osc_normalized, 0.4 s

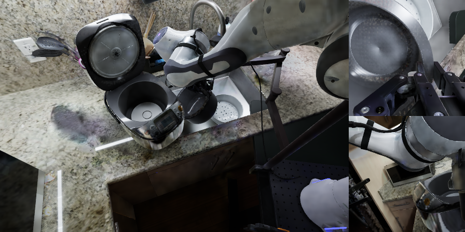R 422 -390 241, -57 -6 -82, -82 15 56, 15. Camera 503 154 876, 7 -54 -84, -99 -13 0

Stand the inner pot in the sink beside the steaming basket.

[0.109, 0.007, -0.088, -0.022, -0.126, -0.433, 1.00]
